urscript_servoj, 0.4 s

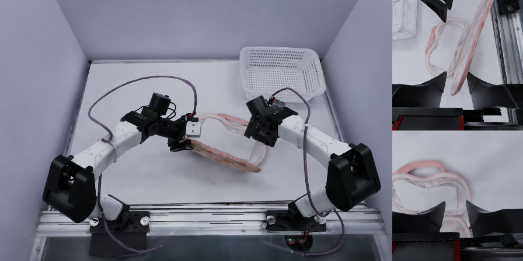R joints 27 85 58 -42 19 49, 284 -194 97, 43 -15 -89, -41 -91 -5, 57. L joints -30 80 57 -29 44 55, 246 55 158, 3 -82 -58, -98 8 -16, 57. Camera -167 42 954, 49 0 -87, -1 -100 0
servoj([0.4644, 1.4788, 1.0165, -0.7379, 0.3387, 0.8496]) # right
rq_move(87) # right
servoj([-0.5210, 1.3982, 0.9946, -0.5103, 0.7725, 0.9515]) # left
rq_move(90) # left

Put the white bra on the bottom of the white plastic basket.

servoj([0.5430, 1.5683, 0.9509, -0.6309, 0.3832, 0.9817]) # right
rq_move(91) # right
rq_move(91) # left
